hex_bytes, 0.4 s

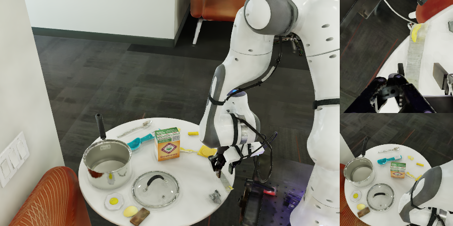R 201 934 900, 0 100 -4, -93 -1 -37, 47. Camera 973, 0 59 81, 100 0 0

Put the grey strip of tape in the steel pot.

7FB7FB7FE8008017FE779
